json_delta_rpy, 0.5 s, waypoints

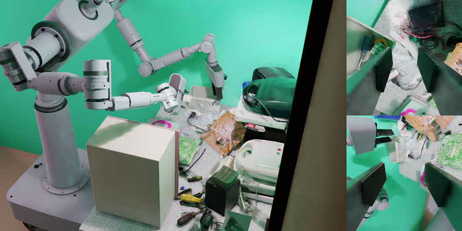R 458 41 265, 0 77 -64, 0 -64 -77, 60. L 541 322 135, 17 8 -98, 59 -80 4, 39. Camera 944 -1404 1293, -28 76 -59, 94 35 0

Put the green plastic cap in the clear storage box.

{"right": {"position": {"x": 2.7, "y": -0.6, "z": 0.9}, "rotation": {"roll": 0.1, "pitch": 0.0, "yaw": -0.1}}, "left": {"position": {"x": 29.0, "y": -20.3, "z": -53.8}, "rotation": {"roll": 3.8, "pitch": -2.2, "yaw": -21.5}, "grip": 0.42}}
